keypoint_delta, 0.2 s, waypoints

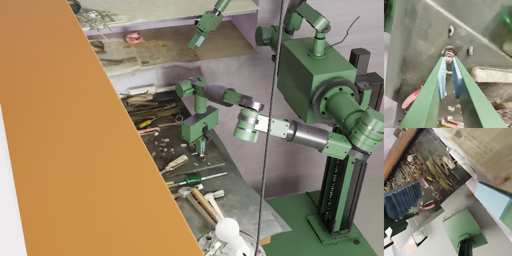R 13 940 1942, -55 83 -13, 31 35 88, 86. L 31 1174 1533, 1 100 0, -67 0 -74, 10. Camera 1220, 0 58 82, 100 0 0

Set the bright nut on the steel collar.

R500500500502502504499499496 L500502500490500489509500510
